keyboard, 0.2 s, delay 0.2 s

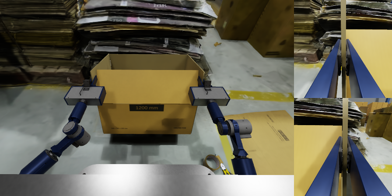R 279 484 554, 1 11 99, 100 -1 -1, 4. L -270 483 555, 1 10 100, 100 -1 -1, 4. Base. Camera 924, 0 75 66, 100 0 0

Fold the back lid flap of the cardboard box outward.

R> f20 s27 k4 x2 L> d1 f22 s26 k4 x3
